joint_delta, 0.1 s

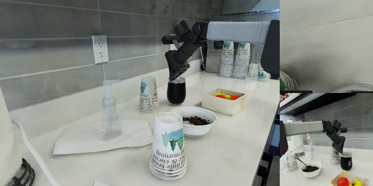R joints -4 136 140 -48 -3 -1, 596 -38 127, 73 -1 -69, -2 -100 -1, 6. Camera 72 540 315, 76 -57 -31, -61 -79 -3

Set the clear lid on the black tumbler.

R501481488503510505494
